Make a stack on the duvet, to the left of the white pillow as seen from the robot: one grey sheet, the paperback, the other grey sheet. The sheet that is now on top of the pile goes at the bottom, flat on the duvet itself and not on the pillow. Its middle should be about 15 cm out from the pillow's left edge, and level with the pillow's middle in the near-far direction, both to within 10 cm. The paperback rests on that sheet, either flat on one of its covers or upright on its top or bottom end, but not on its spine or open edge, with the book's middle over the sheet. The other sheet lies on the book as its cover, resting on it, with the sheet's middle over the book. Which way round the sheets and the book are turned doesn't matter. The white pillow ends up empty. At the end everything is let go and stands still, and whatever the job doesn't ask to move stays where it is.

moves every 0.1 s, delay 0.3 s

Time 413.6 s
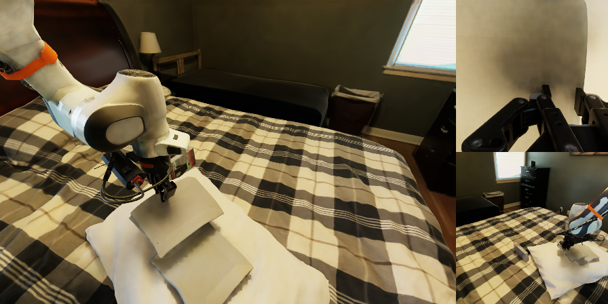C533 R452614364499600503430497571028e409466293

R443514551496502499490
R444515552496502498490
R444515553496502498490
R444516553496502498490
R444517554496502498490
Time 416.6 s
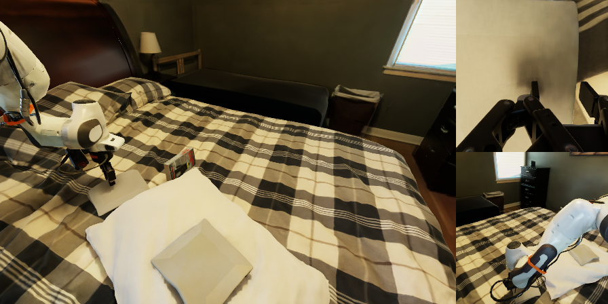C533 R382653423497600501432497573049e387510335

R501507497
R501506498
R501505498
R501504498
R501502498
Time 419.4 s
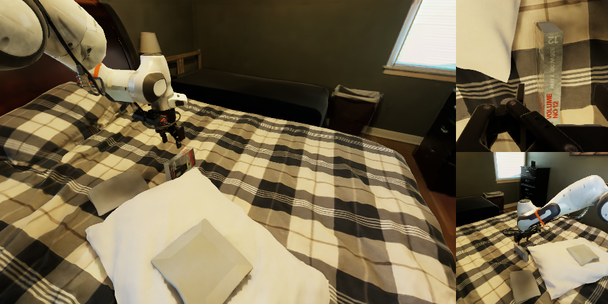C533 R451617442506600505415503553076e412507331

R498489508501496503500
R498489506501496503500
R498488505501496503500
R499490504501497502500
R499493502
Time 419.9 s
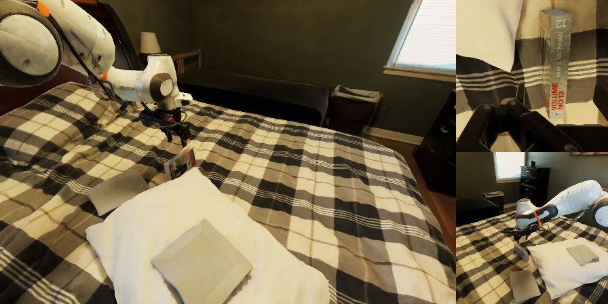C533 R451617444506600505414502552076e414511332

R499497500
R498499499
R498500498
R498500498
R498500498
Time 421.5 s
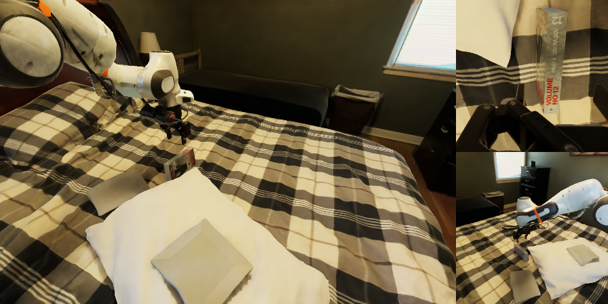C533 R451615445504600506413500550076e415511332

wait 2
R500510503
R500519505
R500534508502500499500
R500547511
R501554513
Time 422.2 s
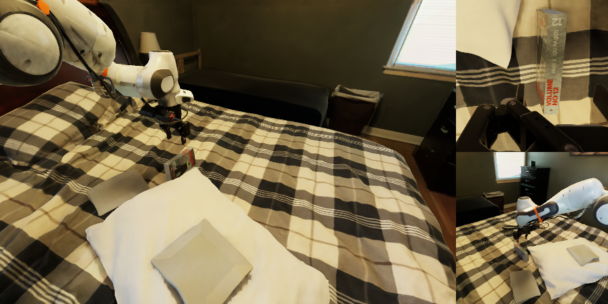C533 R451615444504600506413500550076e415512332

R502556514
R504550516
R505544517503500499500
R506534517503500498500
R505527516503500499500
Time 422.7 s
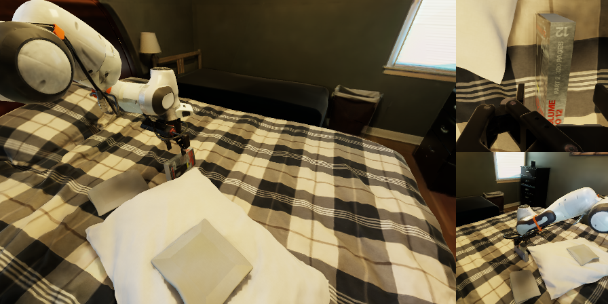C533 R450632444503600506413500549076e415519334

R505520514
R505515513
R504511512502500499460
R504508511502500499460
R504506510502500499460
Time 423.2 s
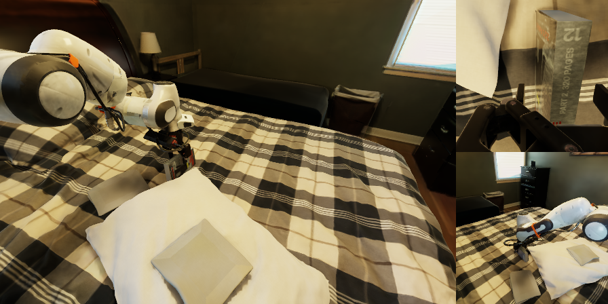C533 R450641446504600507413500549076e415528336

R503506509501500499460
R503506508501500499460
R503506507501500499460
R503505506501500499468
R502504506501500499477
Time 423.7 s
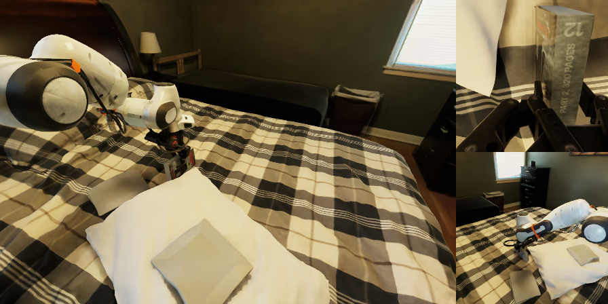C533 R450641447504600507413500549032e415530336

R500504505501500500479
R500504505501500500479
R500504505501500500479
R500504505
R500504505
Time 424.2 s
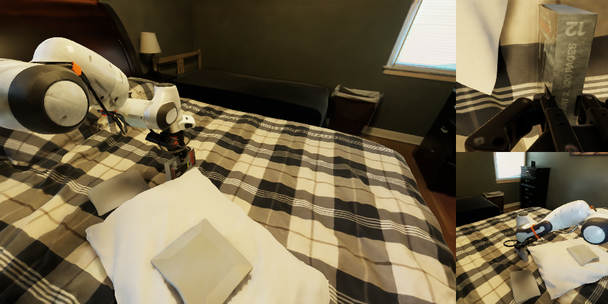C533 R451642447505600507413500549021e415531336

R500503505
R499503505
R500503505
R500503505
R499504505
R499504505
R499504504
R499504504
R499504504
R499503504
R499494504
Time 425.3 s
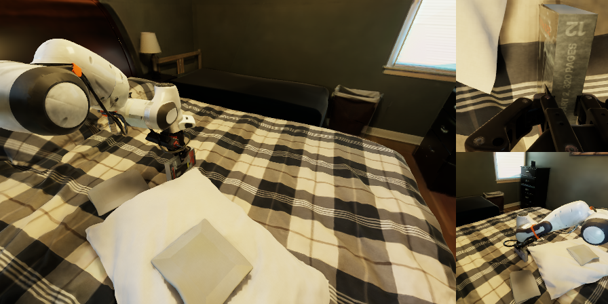C533 R451642448505600508413500549021e415530336

R499484503
R495469501501500501490
R491454498502501502490
R482442490505502505490
R473436482507504509490
R459441469510505514490
R448447458511506517490
R440458448514507520490
R435466441515507521490
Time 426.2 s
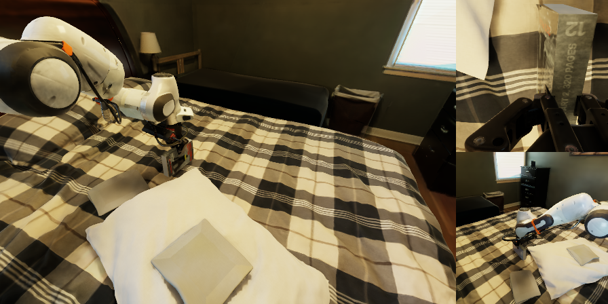C533 R446629449499599515415491552021e416518333

R432475437516508522490
R433481435516508521490
R436488437516508520490
R439493440517507519490
R443498446516507517490
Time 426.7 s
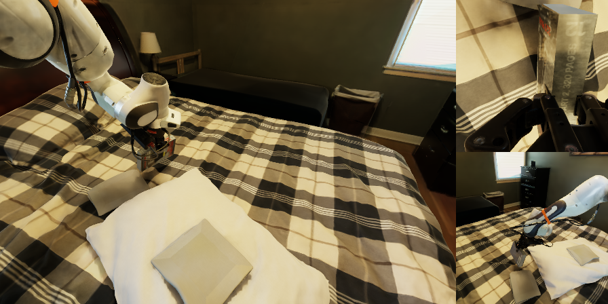C533 R424622437473589537431455556021e425500321

R446503454516506516490
R451506465515506514490
R453506475514505513490
R462501486512504509490
R471495495510502505490
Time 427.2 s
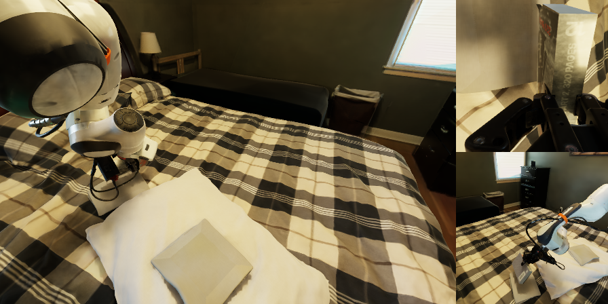C533 R402627416459574554449432554021e447506307

R483487502508501502490
R492481506507500500490
R498478507506499499490
R501477507505499498490
R502478506505499498490
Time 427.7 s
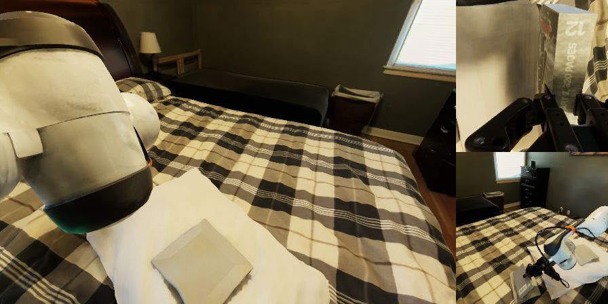C533 R391633410455566560458425551021e460527301

R502479505505499498490
R501483502503499499490
R500489499
R500495497
R500498497
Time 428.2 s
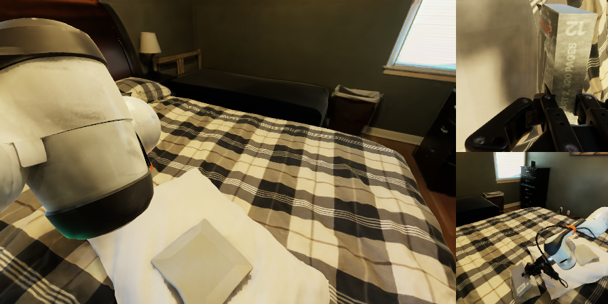C533 R392629413455564563457423548021e461528300

hold
hold
hold
hold
R500502501
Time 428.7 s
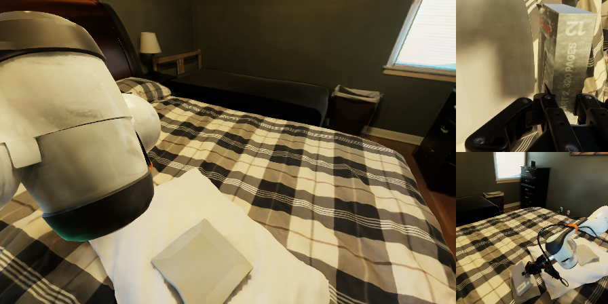C533 R392627412455564563456423547021e461527299

R500502501
R499502501
R499503501
R499503501
R500502501
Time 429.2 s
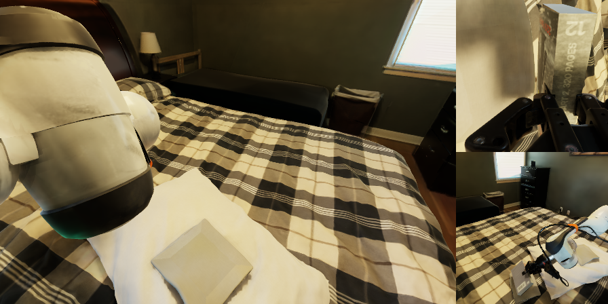C533 R392627412456564563457423548021e461526299

R501502501
R501501502
R501500502
hold
hold
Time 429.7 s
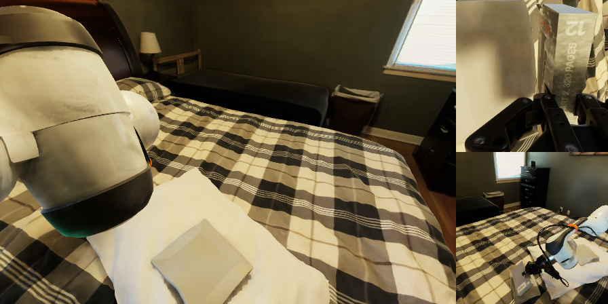C533 R392628412455564562457424548021e461526299

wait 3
R500506500
R500511500
R500520500
R499526501
R497528503
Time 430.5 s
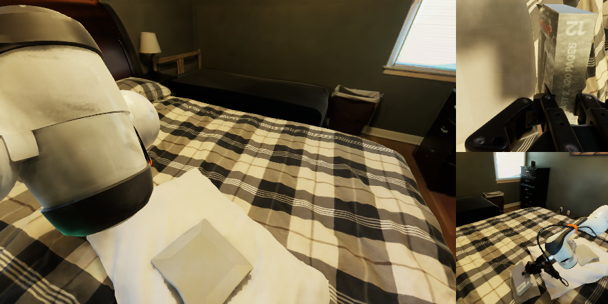C533 R392628412455565562456424548021e461527300

R496528504
R495524504
R496520504
R496514504502501501540
R497511504502501501540
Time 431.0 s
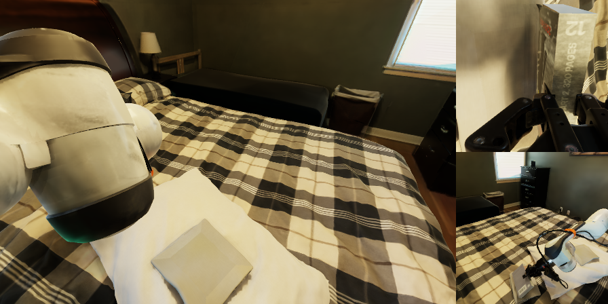C533 R393637411456566561455425549021e461531301

R497511503502501500540
R497513502502500500540
R497515501502500500540
R497517500502500500539
R497514500502500500529
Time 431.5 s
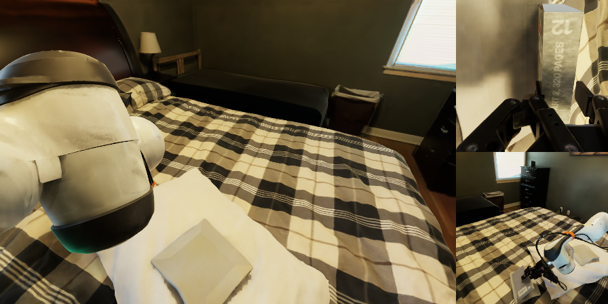C533 R392640412455565562456424548050e461536301

R496511500502500500520e500515500
R496508501502500500510e500512500
R496506500
R496505499
R496504500
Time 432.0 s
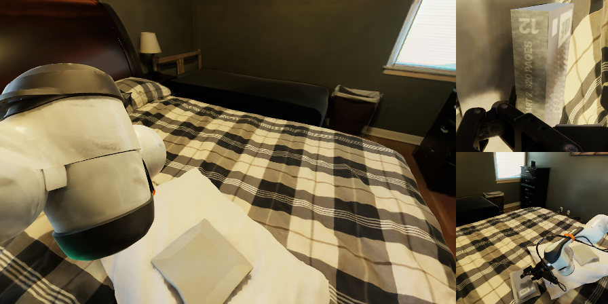C533 R393643412455564562456424547089e461538301

R496503500
R497503500
R499502501
hold
hold
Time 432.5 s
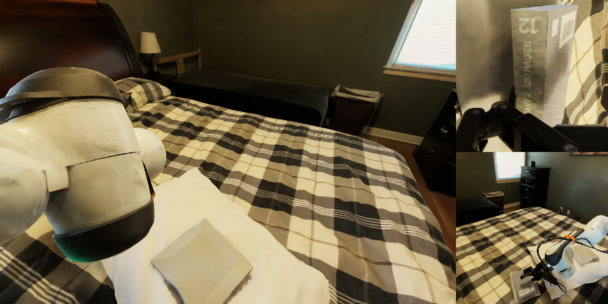C533 R391644412455564562456423547089e461539301

hold
hold
hold
hold
hold
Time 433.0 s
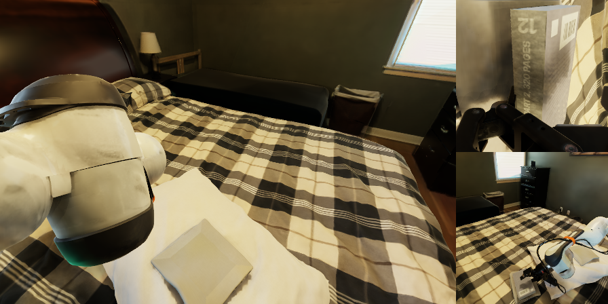C533 R391644412455564563457423547089e461541301

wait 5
R504499495
R508499491
R514496484
R518493477
R520483473498499499500
R520474470496498497500
R522461467492496494500
R525453463488496492500
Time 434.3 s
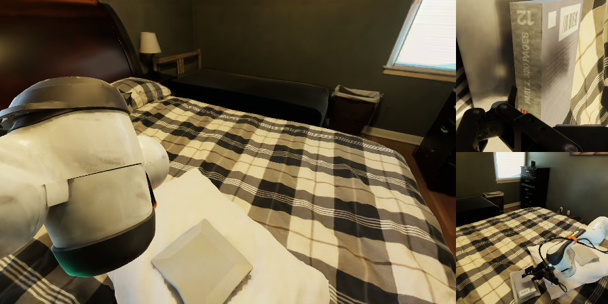C533 R397643410457564564458423548089e462537298

R533446454482495489476
R541442447478496486476
R552445437476497484478
R567447433475498479489
R583453431476498476500
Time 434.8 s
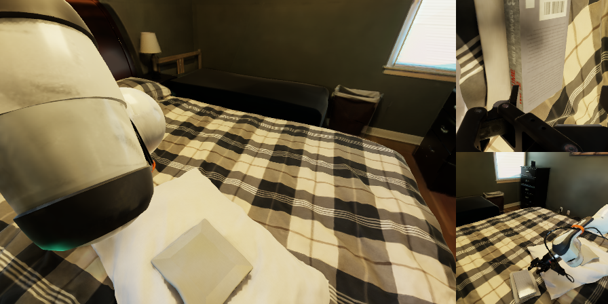C533 R405629402458571557452430552076e459514292

R595457430477499473500e386389476
R600460431478499472500
R592464429478499474500
R579473426477500478500
R569482426478500482500
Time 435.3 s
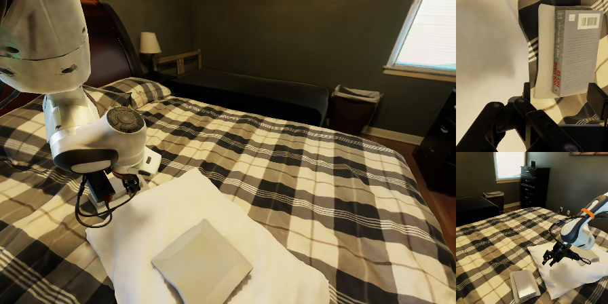C533 R427619381471589534438455564064e438478288

R565488427480500485500
R563491428482501488500
R558493434486501491500
R553493440489501494500
R539494454492501497500
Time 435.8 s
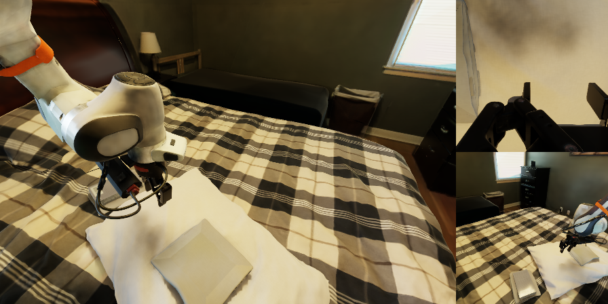C533 R457612356495599510429489569064e419465282

R529495464495501499500
R516496477496500500500
R508497485497499501500
R502497490498499501500
R501497492
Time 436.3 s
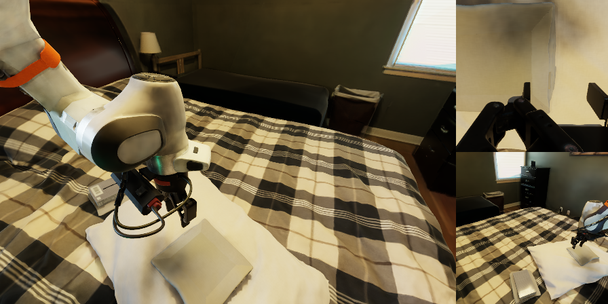C533 R473611341501600502430499571064e418463278

R501497492
R501498492
R501498493
R501498495
R500499498
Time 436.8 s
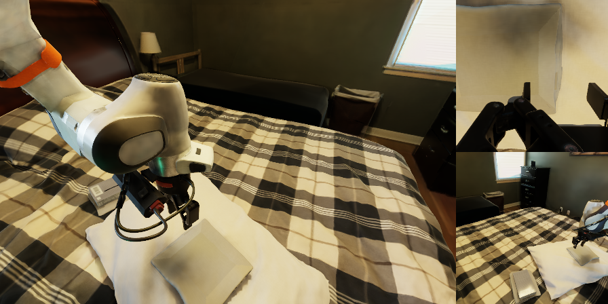C533 R473611340501600501430500571064e418463278

hold
hold
hold
hold
hold
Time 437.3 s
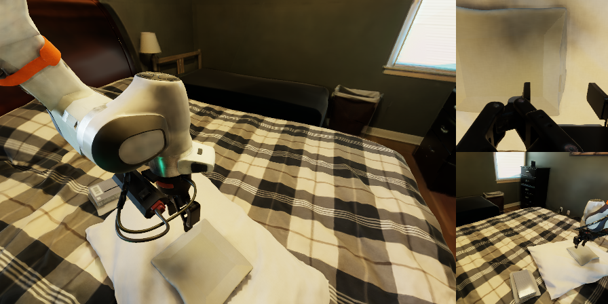C533 R474610338500600500429500571064e418463277

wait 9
R500509500
R499517501500499500500
R499531501
R501542503
R503548502
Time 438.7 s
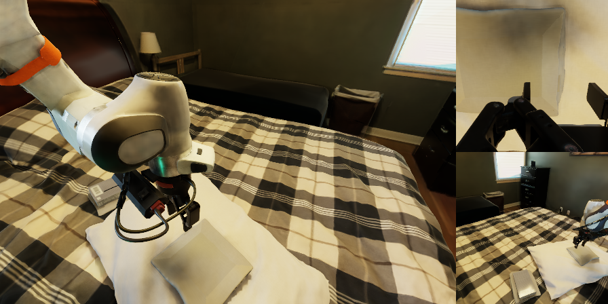C533 R473611338499600500429500571064e419464278

R504550503
R505546504
R506542506
R507536506
R506532505
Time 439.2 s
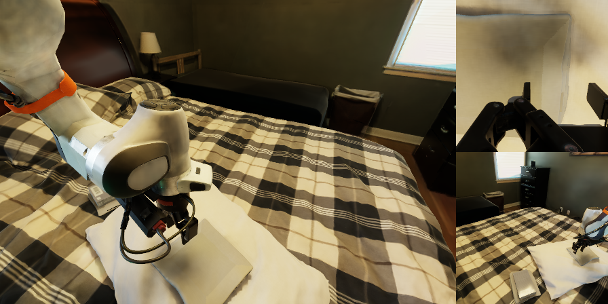C533 R472625337498600500428499569064e427469283

R506529505
R506528504
R505522504
R505520503
R505520503500500499460
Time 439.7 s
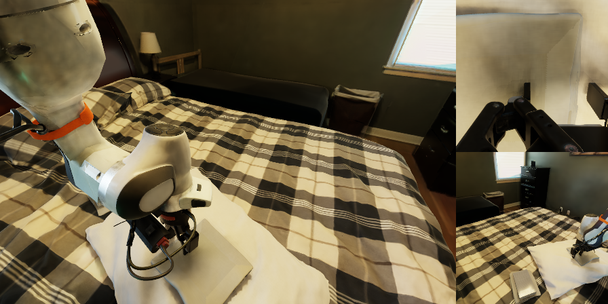C533 R472634338499600500428499569064e433474288

R505520503500500499460
R504519504501500499460
R500520506501500500460
R499519505501500500460e512514511
R499523501500501501469
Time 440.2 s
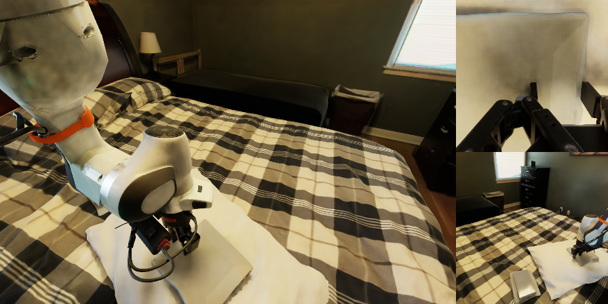C533 R473634337500600499428501569042e433475289

R500523500500502501473
R500522500500502501473
R500522500500502501473
R500522500
R500522500
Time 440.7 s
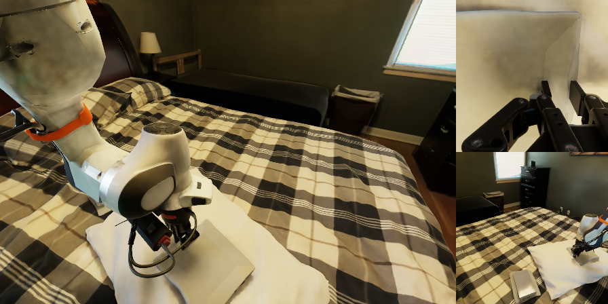C533 R473633339501600500428501569028e432474288

R500522500
R500522500
R500522500
R500522500
R500522500
R500522500
R500522500
R500522500
R500522500
R500522500
R500511500
R500499500
R495485504
R490472509
R479463517
R472457523
R459462531
R451469536
R443481542
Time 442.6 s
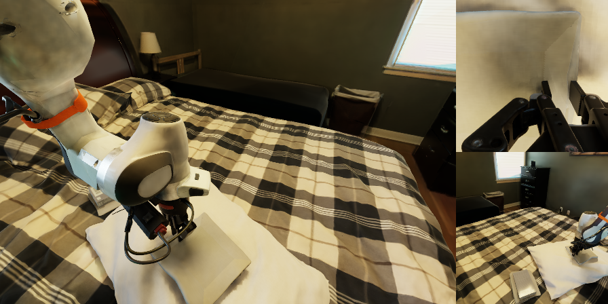C533 R469626344499600501428499569028e428471287

R439490546
R438497548
R441502550
R444505553
R446509556
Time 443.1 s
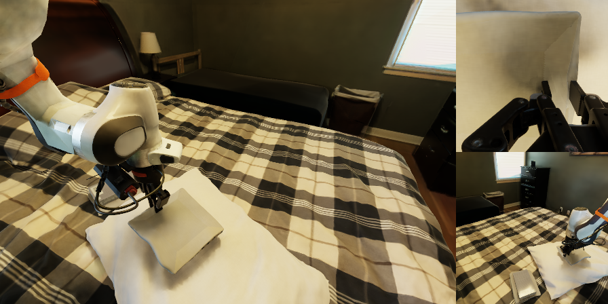C533 R447619361499600501427499568027e419468290

R446512558
R446514559
R446515560
R447515560
R448515561
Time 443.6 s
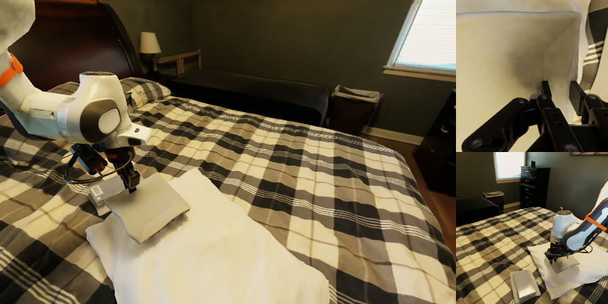C533 R423620380498600501427498569027e413471300

R448515561499502498490e481532544
R450517561499502497490e479535543
R451518560499502497490
R452520559499503497490
R455521557500503497490
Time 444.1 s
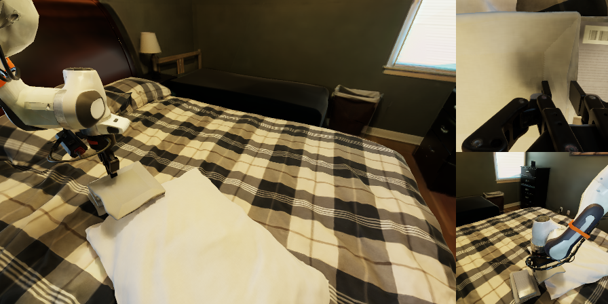C533 R399622400498600500427498568027e407479313

R463526552500503497490
R469531547500503497490
R479536538500503497490
R487539532500503496490
R496541523500502496490
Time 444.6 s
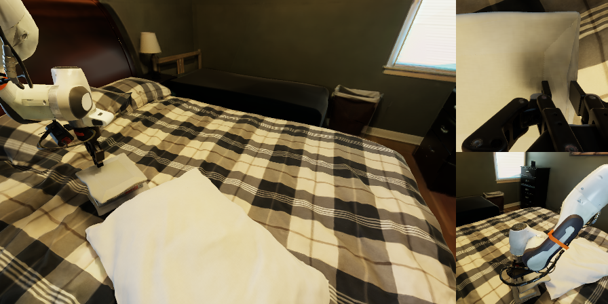C533 R379627418497600500427498568027e400491324

R502541517500502496490
R506536512500502495490
R507530510501502495490
R507520509501502495490
R506513509502502496490
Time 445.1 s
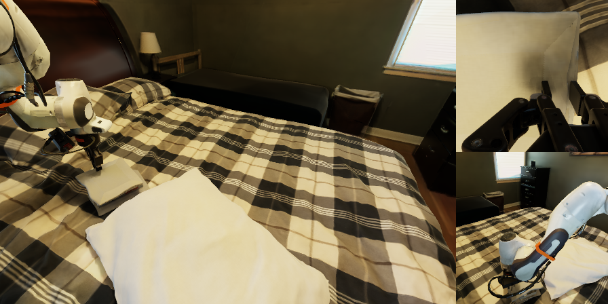C533 R373639424496600499427498568027e397502331

R506507509502502496522
R506505507502502496522
R506505506502502496522
R506506505501502496514
R505507503501501496500
